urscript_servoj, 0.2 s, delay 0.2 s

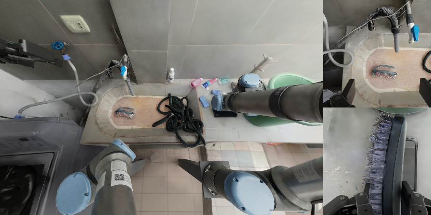R joints -91 -112 -131 -27 75 86, 438 -497 71, 1 -26 -96, -100 -3 0, 45. L joints -44 -54 -112 -85 70 41, 375 357 517, 46 -2 -89, 1 -100 3, 87. Camera 120 -1 750, 41 0 -91, 0 -100 0
servoj([-1.5829, -1.9512, -2.2811, -0.4667, 1.3041, 1.5045]) # right
rq_move(124) # right
servoj([-0.7686, -0.9482, -1.9491, -1.4754, 1.2229, 0.7113]) # left
rq_move(1) # left

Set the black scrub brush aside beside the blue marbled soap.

servoj([-1.5852, -1.9923, -2.2147, -0.4885, 1.3044, 1.4919]) # right
rq_move(239) # right
